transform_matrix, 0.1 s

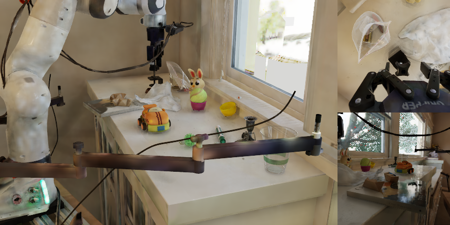R 624 261 115, -1 -2 -100, -80 -60 2, 75. Camera -326 -1121 515, 56 76 -33, 81 -59 0
matrix: 0.602 -0.798 -0.006 0.624 -0.798 -0.602 -0.018 0.261 0.011 0.016 -1.000 0.115; gripper: 0.075

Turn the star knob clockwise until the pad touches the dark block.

matrix: 0.578 -0.816 -0.004 0.623 -0.816 -0.578 0.002 0.270 -0.004 0.002 -1.000 0.112; gripper: 0.076
